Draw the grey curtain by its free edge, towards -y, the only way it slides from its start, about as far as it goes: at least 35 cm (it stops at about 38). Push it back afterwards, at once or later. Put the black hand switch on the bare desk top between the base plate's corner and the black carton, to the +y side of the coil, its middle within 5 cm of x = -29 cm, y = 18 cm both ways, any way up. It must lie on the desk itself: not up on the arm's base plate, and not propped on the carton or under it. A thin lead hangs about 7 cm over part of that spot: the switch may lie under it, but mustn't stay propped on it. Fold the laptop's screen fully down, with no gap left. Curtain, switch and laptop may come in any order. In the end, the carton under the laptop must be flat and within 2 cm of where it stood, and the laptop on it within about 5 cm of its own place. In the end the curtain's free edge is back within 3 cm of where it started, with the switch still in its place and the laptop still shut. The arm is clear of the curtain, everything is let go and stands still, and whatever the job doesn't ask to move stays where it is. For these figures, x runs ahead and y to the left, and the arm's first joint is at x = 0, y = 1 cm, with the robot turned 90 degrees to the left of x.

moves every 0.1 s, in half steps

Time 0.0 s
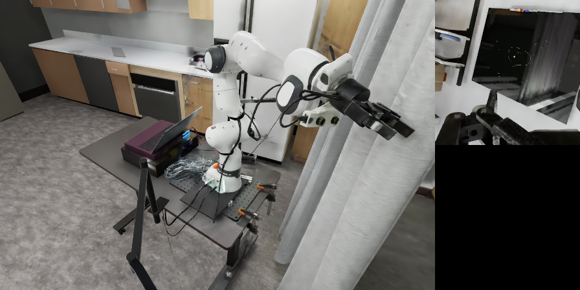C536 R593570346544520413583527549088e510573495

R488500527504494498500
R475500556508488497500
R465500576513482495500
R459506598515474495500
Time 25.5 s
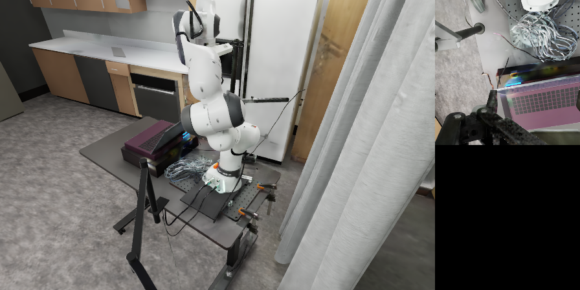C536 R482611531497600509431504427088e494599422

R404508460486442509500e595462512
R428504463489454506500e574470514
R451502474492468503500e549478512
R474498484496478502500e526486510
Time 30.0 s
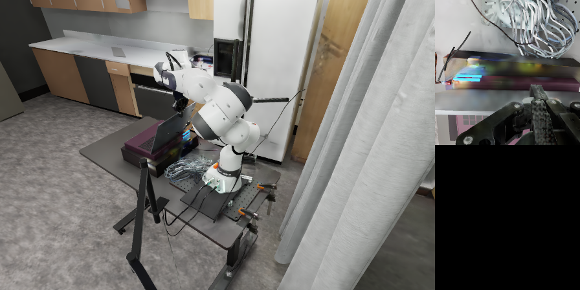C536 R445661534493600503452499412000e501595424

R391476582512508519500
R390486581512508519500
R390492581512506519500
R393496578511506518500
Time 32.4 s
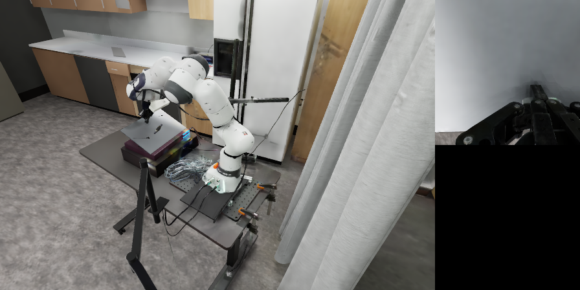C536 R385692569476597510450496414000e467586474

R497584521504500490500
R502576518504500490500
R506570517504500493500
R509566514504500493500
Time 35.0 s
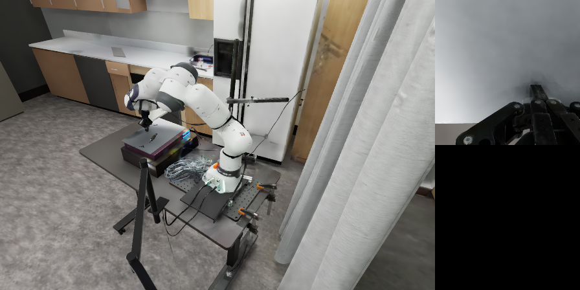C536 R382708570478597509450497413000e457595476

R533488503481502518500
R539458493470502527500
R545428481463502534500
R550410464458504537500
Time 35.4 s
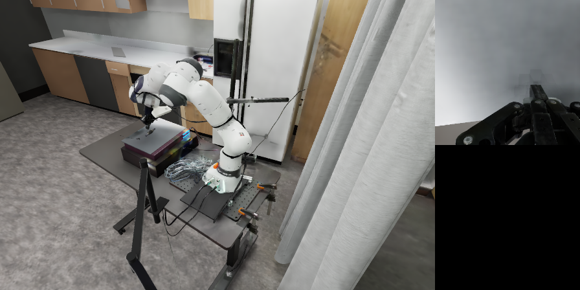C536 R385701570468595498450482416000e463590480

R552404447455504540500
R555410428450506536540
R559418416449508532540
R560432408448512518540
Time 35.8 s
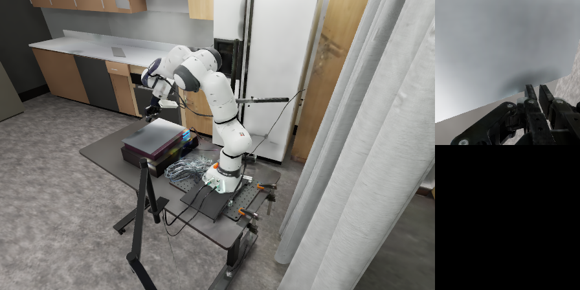C536 R390686563451585479453454424016e480579487

R559446404448516503540
R559462407451522488540
R556472416454526476540
R563474420458528469532
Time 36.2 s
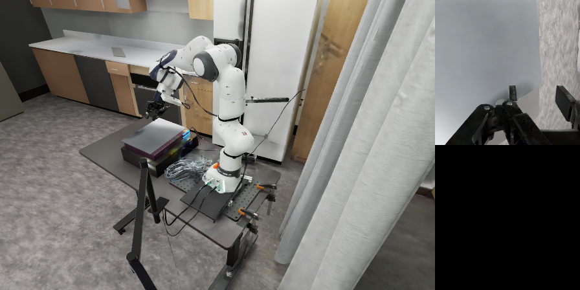C536 R397677552453581465444442441053e500574494

R571472426462530468523
R553480446474524478514
R559476451481524482505
R568478453485524481500
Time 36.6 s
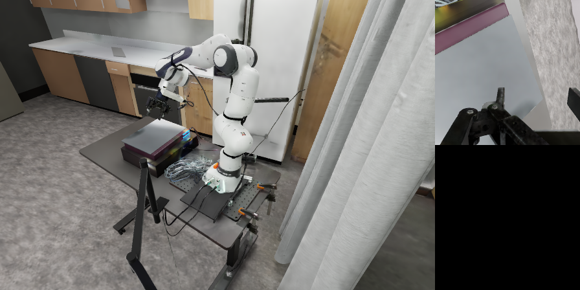C536 R404672546458581459432441455072e517574501

R580478449486526476500
R587476447486526476500
R596476447488526478500
R598478447489526479500
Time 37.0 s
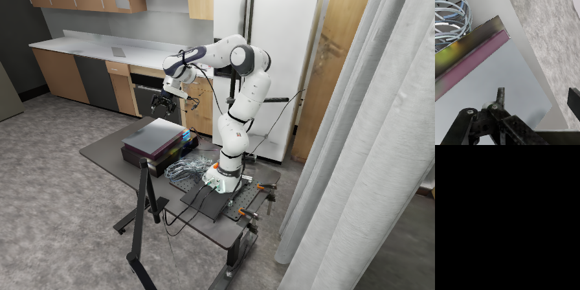C536 R413666540461582458422446468072e533576501

R580490457494520483500
R582492456495520485500
R585496456497522483500
R593494452498524482500
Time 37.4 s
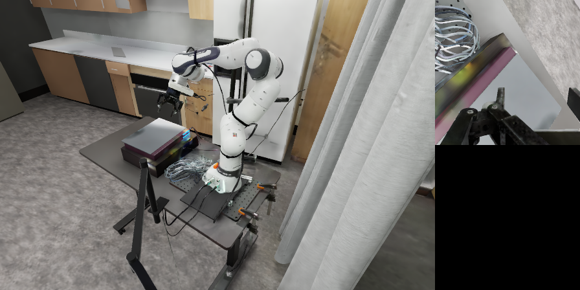C536 R424661535461582459417450477072e547579496

R578500460498520485500
R582500461499522486500
R588502461501524484500
R597502459502526483500
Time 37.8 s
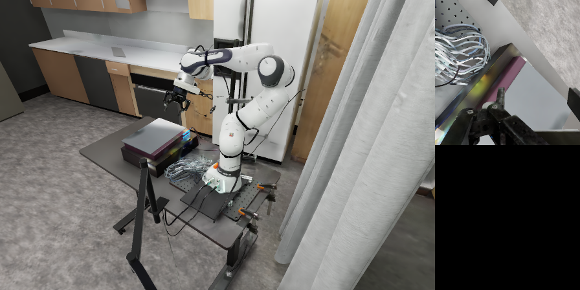C536 R435657531461584461413453486072e559584488

R581506466502522486500
R582506467502524486500
R586508465502526486500
R595508465504528484500e572576414
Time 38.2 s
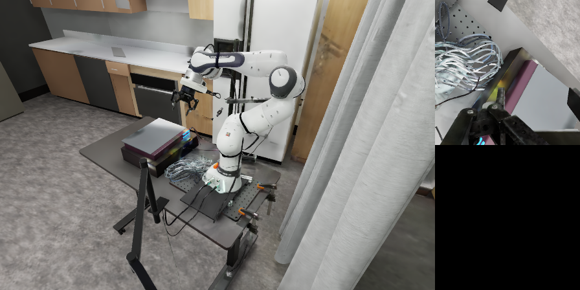C536 R448653526462586466409458496072e570593476

R578512471504524487500e561568434
R581512474504526487500
R584514474502528489500
R595514474502530486500
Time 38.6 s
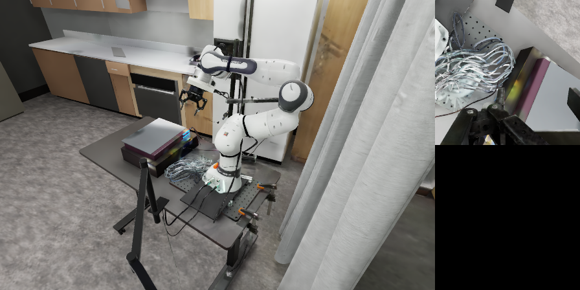C536 R459651523461587470408461506072e578603466

R578518480504526487500e538582429
R580518484504528487500e535588429
R583518484504530487500
R591516484504534487500
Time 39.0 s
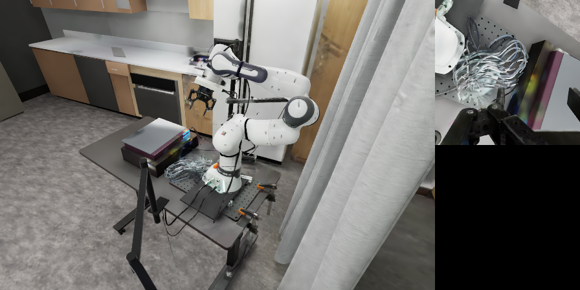C536 R471650521461589476408465517072e583615456

R573518489502528489500
R578518493502530489500e501574428
R582518497501532487500e493566428
R589516498499536486500
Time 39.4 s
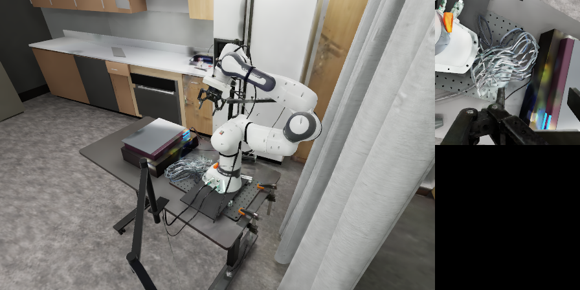C536 R484649520461590482410467529072e584625446

R572516499500530489500
R577514503498532490500
R584512504497534489500
R594512505494536489500
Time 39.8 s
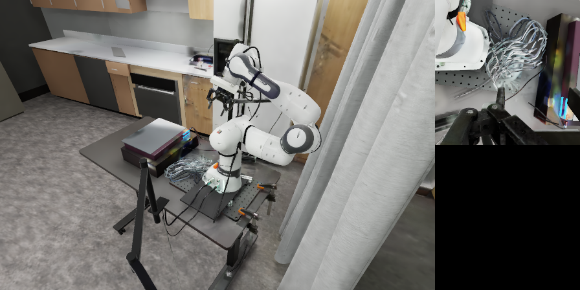C536 R495648519462592488414469541072e581633436

R577510505493530490500e449500431
R579512505491530492500e441494429
R585516505491532492500
R596518505490534490500
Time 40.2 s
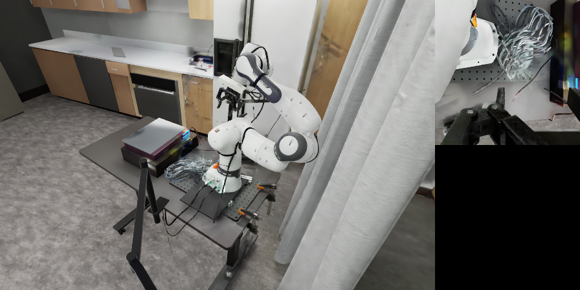C536 R507648519462592492421472554072e574636426

R578516504491528492500e433478440
R578520501491528495500e425476439
R583528498490528493500
R596534499487532493500
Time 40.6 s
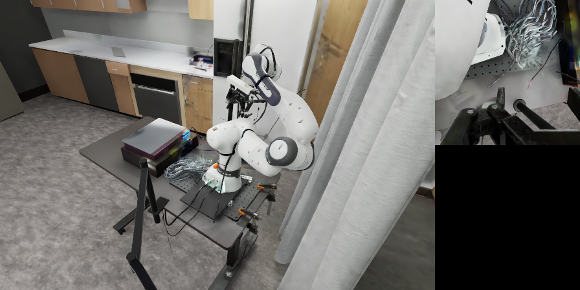C536 R518649519462592496430474567072e565637418

R599544496486534495500e406462443
R597550495484534496500e402456447
R593556494484534496500
R590566494481536496500
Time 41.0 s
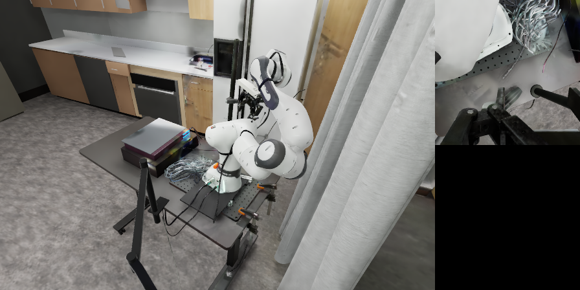C536 R532654518461592500444476579072e555637410

R583574495479536497500e408430472
R573574497480532498500e417422483
R568582503479532499500
R564592507477534498500
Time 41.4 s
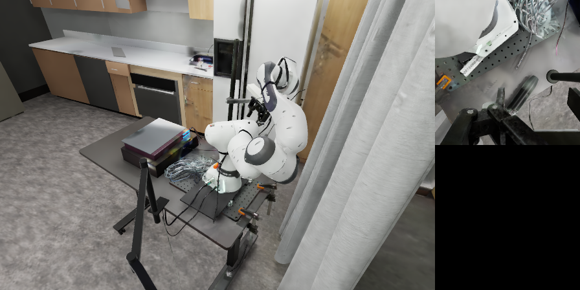C536 R543662517459591501459480589072e545634407

R558596508477532498500
R551602509477534498500
R546606510477536498500
R540602510477536498500
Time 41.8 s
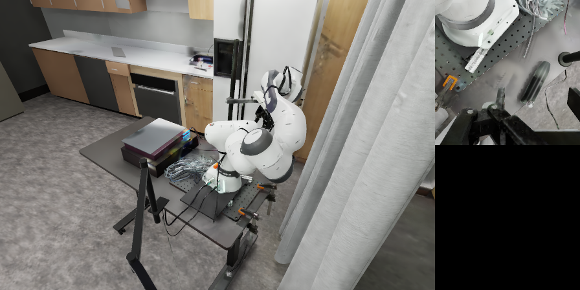C536 R551673519459591501474486596072e541629406

R532608513477536498500e473420521
R527612514477538498500
R523614513477538498500
R515616516476536497500
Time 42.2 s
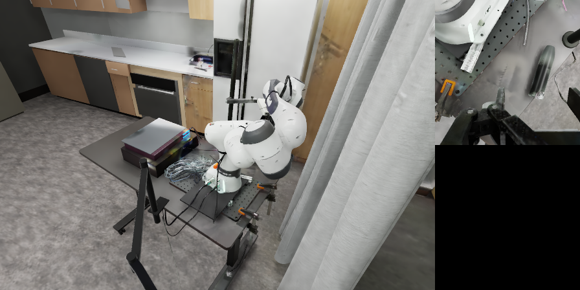C536 R556686522458591503491492599072e540623408

R509618519476536497500
R504620522476536497500
R499594516479526497500
R491590522479522497500
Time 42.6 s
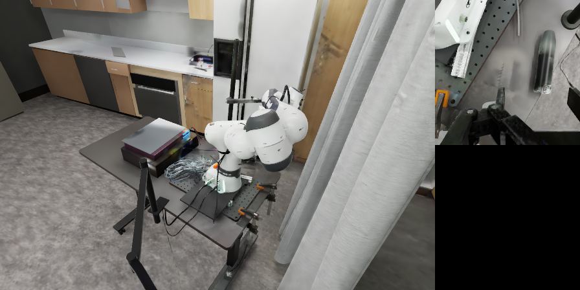C536 R557697525457590504506498600072e542617412

R484590532480522495500
R480598539481522494500
R480586531481518494500
R480580525483514495500
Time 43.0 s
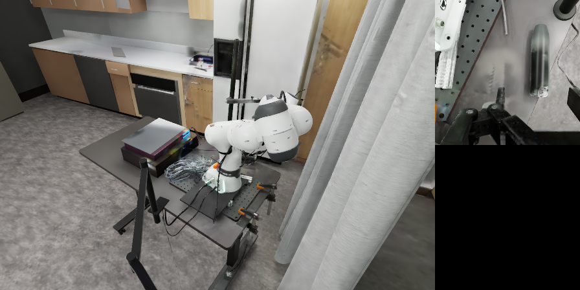C536 R555708532457590504517504598072e550611419

R481570518484512494500
R484566515487510493500
R483558509488508492500
R483552506490506493500
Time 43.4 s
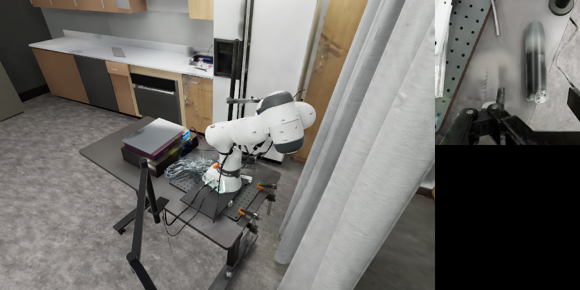C536 R553714535458591502522507597072e555607426

R486546503491504495500e521474542
R486542501493504493500e520478537
R487540502493504493500
R486536503494504495500
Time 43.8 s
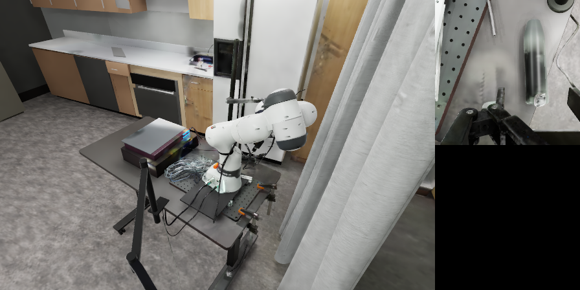C536 R552718536458591502523509597072e558606428

R486536503494504495500
R487532502494504495500
R490528496494502495500
R491524495494502495500
